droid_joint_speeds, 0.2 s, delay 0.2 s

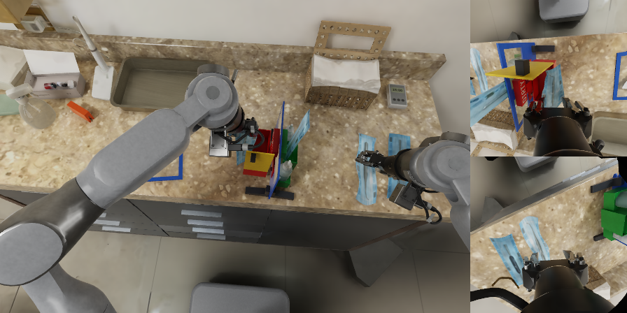R joints -86 -33 68 95 5 40 -63, 534 -322 82, 42 6 -90, 31 93 21, 65. L joints -75 -67 85 -76 -21 -43 68, 572 27 137, 31 -21 -93, 5 98 -20, 44. Camera 176 24 821, 43 3 -90, 8 -100 0

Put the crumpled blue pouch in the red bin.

[0.00, 0.11, 0.01, 0.13, -0.39, 0.16, 0.10, 0.25, 0.14, -0.05, -0.18, 0.03, 0.01, 0.13, 0.01, 1.00]
